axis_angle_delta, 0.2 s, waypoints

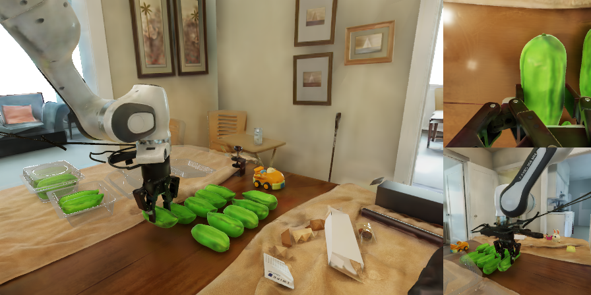R 525 182 58, -2 -2 -100, 98 18 -2, 48. Camera 201 -448 435, 64 72 -27, 75 -66 -2

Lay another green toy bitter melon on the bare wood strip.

position: 1.3 0.5 -1.7; rotation: 0.53 -0.71 -0.47 1.2; gripper: 0.8
